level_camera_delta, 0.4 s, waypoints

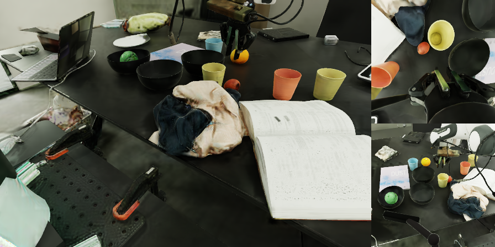R 157 277 790, -9 99 11, -67 -14 73, 32. Camera 378, -1 59 81, 100 2 0

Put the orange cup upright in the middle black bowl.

R612484392480470479506
